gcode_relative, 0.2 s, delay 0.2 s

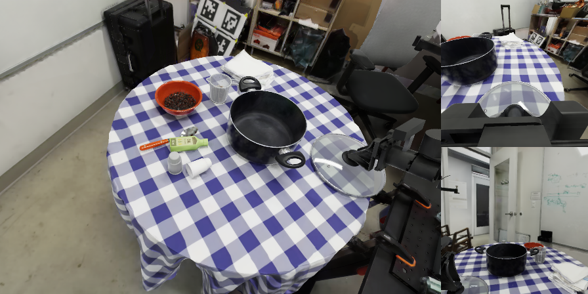R 357 -112 59, 85 -27 -45, -30 -95 0, 41. Camera 468 503 579, 33 -50 -80, -74 -66 11

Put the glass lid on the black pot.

G91 G1 X-4.7 Y1.4 Z22.0 A0.3 B1.6 C0.0 S0.0
